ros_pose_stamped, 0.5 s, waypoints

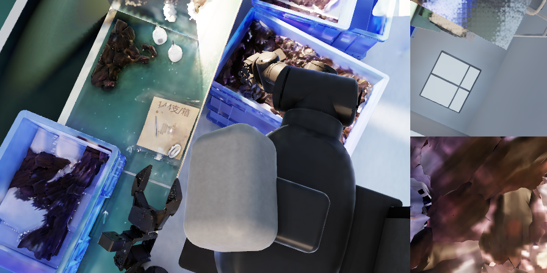R 126 -510 -279, 0 4 -100, -76 64 2, 74. L 266 -35 201, -3 -96 28, -89 15 42, 89. Camera 129 35 1084, 7 -21 -98, -94 -33 0
right_pose: {position: {x: 0.1263, y: -0.5104, z: -0.2786}, orientation: {x: -0.422, y: 0.907, z: 0.016, w: 0.007}}
right_gripper: {position: 0.0740}
left_pose: {position: {x: 0.2663, y: -0.0352, z: 0.2010}, orientation: {x: 0.503, y: -0.324, z: 0.413, w: 0.686}}
left_gripper: {position: 0.0885}

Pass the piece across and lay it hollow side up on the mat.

right_pose: {position: {x: 0.1261, y: -0.4958, z: -0.2021}, orientation: {x: -0.452, y: 0.890, z: 0.022, w: 0.059}}
right_gripper: {position: 0.0633}
left_pose: {position: {x: 0.2663, y: -0.0351, z: 0.2009}, orientation: {x: 0.504, y: -0.324, z: 0.413, w: 0.686}}
left_gripper: {position: 0.0877}
